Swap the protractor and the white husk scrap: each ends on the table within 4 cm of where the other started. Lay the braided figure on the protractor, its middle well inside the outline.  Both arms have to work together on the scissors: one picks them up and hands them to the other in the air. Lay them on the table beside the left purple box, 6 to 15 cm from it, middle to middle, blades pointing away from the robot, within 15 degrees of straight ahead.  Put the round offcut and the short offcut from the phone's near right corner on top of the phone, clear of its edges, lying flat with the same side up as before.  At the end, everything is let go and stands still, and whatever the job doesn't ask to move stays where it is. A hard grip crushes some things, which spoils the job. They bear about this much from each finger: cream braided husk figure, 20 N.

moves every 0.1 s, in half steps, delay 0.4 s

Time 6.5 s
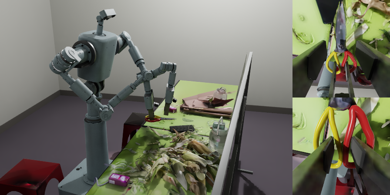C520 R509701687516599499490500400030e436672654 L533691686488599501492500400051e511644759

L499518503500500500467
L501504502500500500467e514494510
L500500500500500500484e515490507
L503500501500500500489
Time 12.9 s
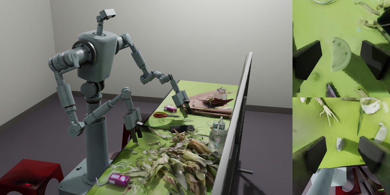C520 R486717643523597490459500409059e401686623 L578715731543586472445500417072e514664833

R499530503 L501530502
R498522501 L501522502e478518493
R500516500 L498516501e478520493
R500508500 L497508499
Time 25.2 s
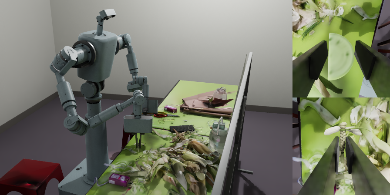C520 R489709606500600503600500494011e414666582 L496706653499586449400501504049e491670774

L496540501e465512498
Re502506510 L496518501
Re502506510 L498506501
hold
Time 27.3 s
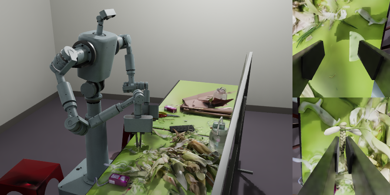C520 R489708607500600502600500494011e414667584 L500712649499583445400500502061e483673773

R499524601 L608506561493492498495
R499536584499500498500e501526559 L595508555493492498500
R495530557e497520544 L568508539496496500500
R496522540 L545510528
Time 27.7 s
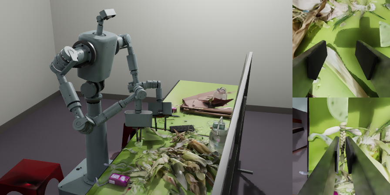C520 R489709628500600502600500493011e420671595 L527711664503578438400500494051e493675790

R500512517 L519506512
R499502503 L505500502
hold
hold
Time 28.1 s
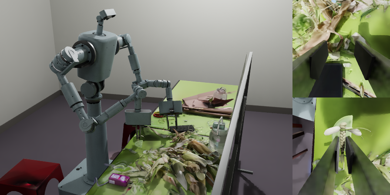C520 R488715644501600501600500494011e421676606 L544713674506575435400500490048e499674800

R501520504503498501500 L504516499497500499500
R501538508503496501500 L508532497497502499500
R498536505 L506538498
R498530501 L502534495
R498516501 L499518498
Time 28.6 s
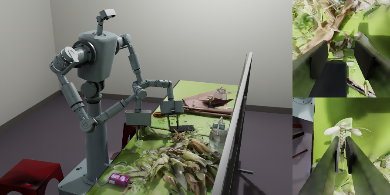C520 R489716645501600501600499494011e421676606 L546713675507575435401500490048e500674801

R498504501
hold
hold
L499500498
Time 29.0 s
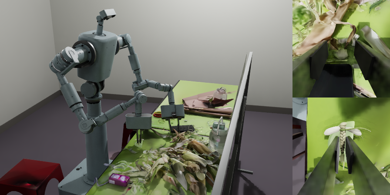C520 R489723647500600503600500495011e418677607 L548720674507575434400501491048e500674801

L499504498
L499504498
L499504498
L499504498
L499504498
L499504498
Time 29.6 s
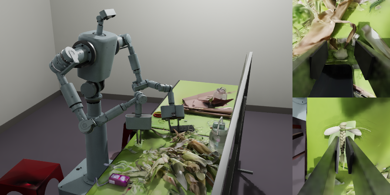C520 R489724647500600503600500495011e418677607 L548721674507575434400501491048e499674801

hold
L500504500
L500506500
L500504500
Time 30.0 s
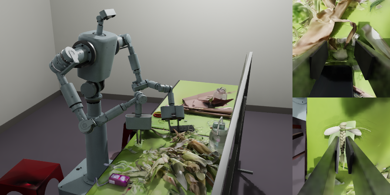C520 R489724647500600503600500495011e418677607 L548721674506575434400500491048e499674800

L500504500
L500504500
L500500500
hold
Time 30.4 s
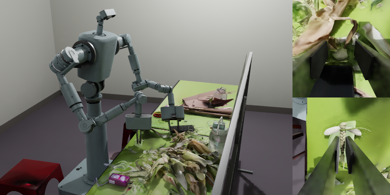C520 R489724647500600503600500495011e418677607 L548722674506575434400500491048e499675800

L498500501
L499498503
hold
L500500500500500500476
L500502500500500500476
L500500500500500500492
L500500500500500500494
L500500500500500500494
L500500500500500500494
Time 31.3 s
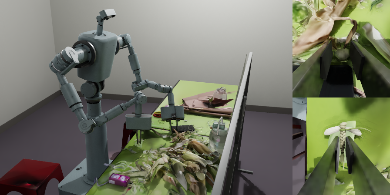C520 R489724647500600503600500495011e418677607 L548722674507575434400501491030e499675801

L500500500500500500504
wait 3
R500500500500500500514 L499494503507500502500
R500500500500500500514 L500486504516500503500
L500482504522500502500
R500498500 L501480504526500501500
R499480498 L501480504515500499500
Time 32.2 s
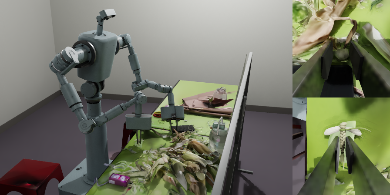C520 R489724647500600503600500495016e418677607 L547722674506575435400500491029e499674800

R499462498 L500482506504500500500
R487446477 L502482518491500499500e505506537
R476434453 L507478525480500497500e493520567
R468428435 L529484543478500498500
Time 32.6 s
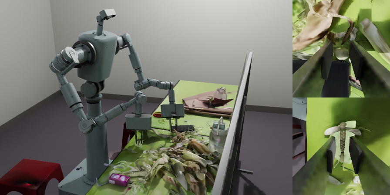C520 R488723646500600502600500495025e418677607 L547719676505585447400500491029e504670794

R460426427 L550492556476500498500
R466434430 L561502554487500499500
R469440439 L563512549
R480458456 L540518528
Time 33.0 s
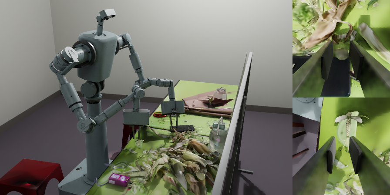C520 R484711640499600502600501495025e419675602 L548715679506580440400501491029e505671801

R488472473 L514524510
R493488488 L503514501
R500498496 L501504502
hold
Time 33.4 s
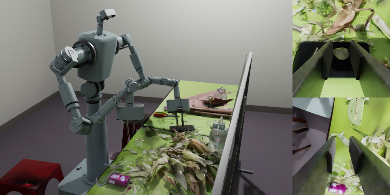C520 R477698626500600502600500495025e417672593 L560715689506574434400501491029e506671812

hold
hold
L500500500500500500514
L500500500500500500513
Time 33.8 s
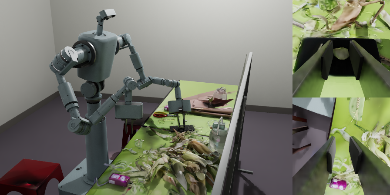C520 R475695624500600502600500495025e416671591 L561718690507575434400501491029e506671813

L500498500
hold
L497480499501496502500
L497460499503490503500
L486468492510470511500
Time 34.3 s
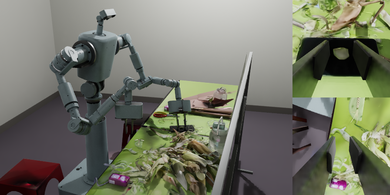C520 R475695624500600502600500495025e416671591 L561718690507575434400501491042e506671813

L477482489516450522500
L468488482517442524494
L468494482520440525494
L465494481518440525495
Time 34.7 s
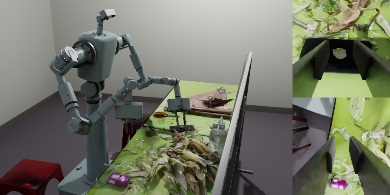C520 R475695624500600502600500495025e416671591 L561714691510577437402498483042e505671810

L468492482520438525500
L467494480520438525495e500466415
L466492478520438525500e513456420
L468494484520440525500
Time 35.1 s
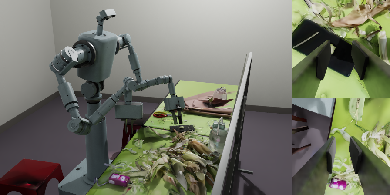C520 R475695624500600502600500495025e416671591 L554712689519588456421487440036e499673794

L463498482520440525500
L456506478519442523495e512448434
L450510474516448522495e546442462
L463512482512464515500
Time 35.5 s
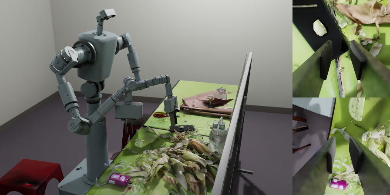C520 R475695624500600502600500495025e416671591 L548712687517596478457487411031e497667777

L471514485507478508500
L482510492504490505500e518482496
Le513490501
hold
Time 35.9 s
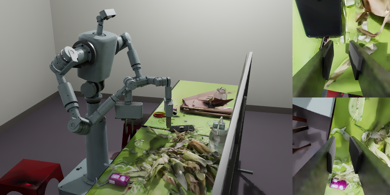C520 R475695624500600502600500495025e416671591 L537714683505600497502497400027e500656762

hold
hold
L503512503501504497500
L508526504501508497500
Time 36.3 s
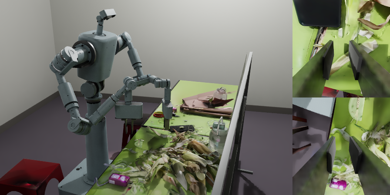C520 R475695624500600502600500495025e416671591 L533716681500600500511500401027e503652760

L510536505500508500500e525494516
L512540504e528492517
L515530507
L508520504
L503510501500502500480
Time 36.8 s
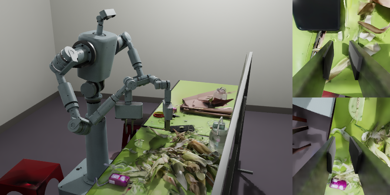C520 R475695624500600502600500495025e416671591 L534719681501600500508500400027e504652761

L500502500500502500480
hold
hold
hold
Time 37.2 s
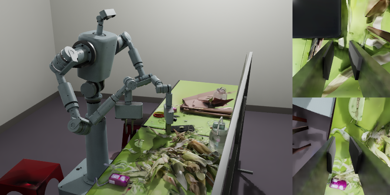C520 R475695624500600502600500495025e416671591 L537725682502600500507500400019e507652763

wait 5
L492490501
L481482501
L489466504
L500452511
L534466528e538486527
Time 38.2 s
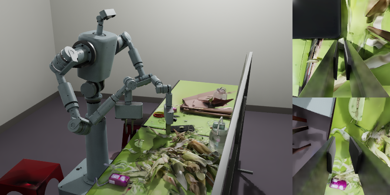C520 R475695624500600502600500495025e416671591 L537725682502600500506500400009e507652763

L565482544e551484539
L568496545
L555508533
L528516519
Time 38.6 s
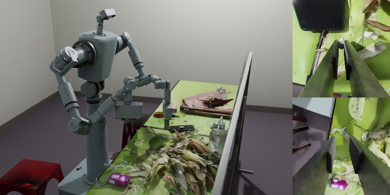C520 R475695624500600502600500495025e416671591 L534718683502600501505501400009e507652764

L507522506
L500514500
Le508496504
Le508494504
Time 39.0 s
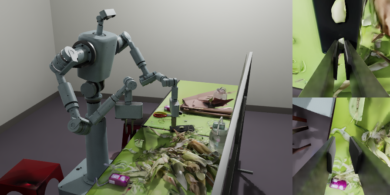C520 R475695624500600502600500495025e416671591 L547717692502600501506500400009e515650771

hold
hold
hold
hold
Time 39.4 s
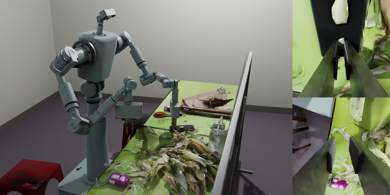C520 R475695624500600502600500495025e416671591 L547720692501600500506500400009e515650772

hold
L500500500500500500514
L500500500500500500514
L501500502500500500505
L501498502
L500482500
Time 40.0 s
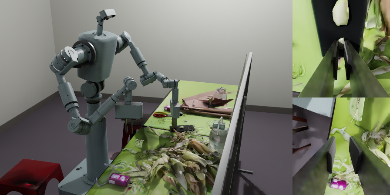C520 R475695624500600502600500495025e416671591 L548720692502600500506500400014e516650772

L500466500
L500442511
L498422522
L500424528
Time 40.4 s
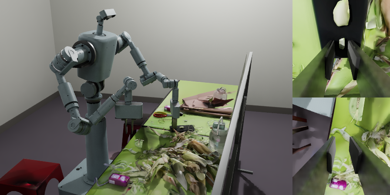C520 R475695624500600502600500495025e416671591 L548719692502600501506501400023e516650772

L500428528
L499446522
L500464513e520486514
L500482506e514488510
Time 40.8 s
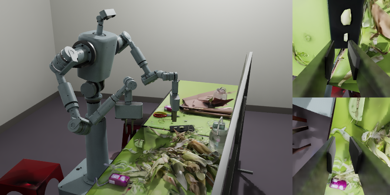C520 R475695624500600502600500495025e416671591 L547706696502600501506501400023e519648774

L503496503
hold
hold
hold
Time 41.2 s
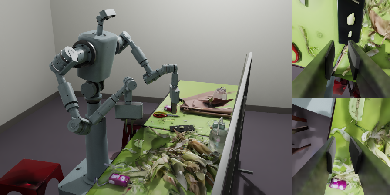C520 R475695624500600502600500495025e416671591 L547696699501600500506500400023e522646777

hold
hold
hold
hold
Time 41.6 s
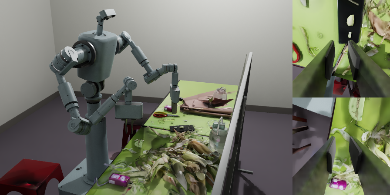C520 R475695624500600502600500495025e416671591 L547695700502600500506500400023e522646777

hold
hold
hold
hold
